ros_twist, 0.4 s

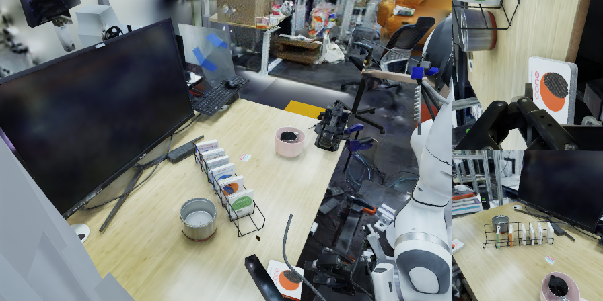R 212 271 47, 85 12 -52, -50 -13 -85, 56. Camera 189 731 798, 42 -65 -63, -84 -55 0

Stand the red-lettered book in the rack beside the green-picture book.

twist: {linear: {x: 0.001, y: 0.004, z: 0.002}, angular: {x: 0.00, y: -0.01, z: 0.01}}
gripper: {position: 0.056}
